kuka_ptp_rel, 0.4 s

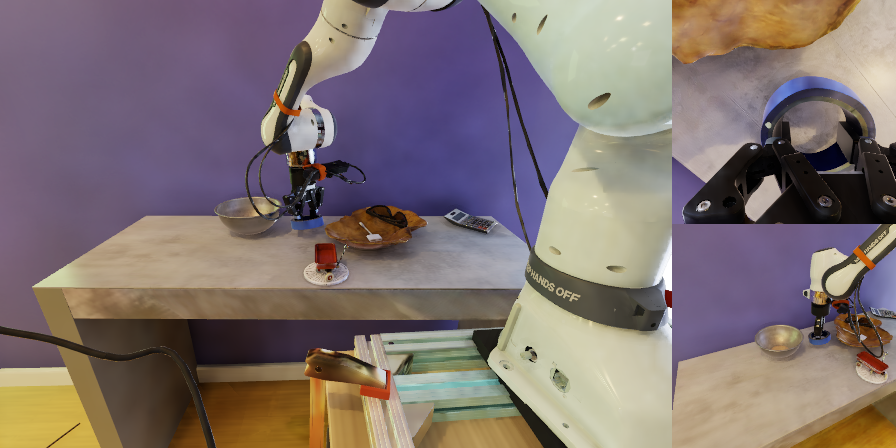R joints 35 48 -8 -92 5 139 -14, 598 320 41, -1 -4 -100, -66 75 -2, 47. Camera -288 311 387, 92 -8 -37, -9 -100 0

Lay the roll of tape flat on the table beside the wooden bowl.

PTP_REL {A1 -0.02, A2 1.29, A3 0.07, A4 0.45, A5 -0.06, A6 0.99, A7 0.13}
GRIP(86.6)
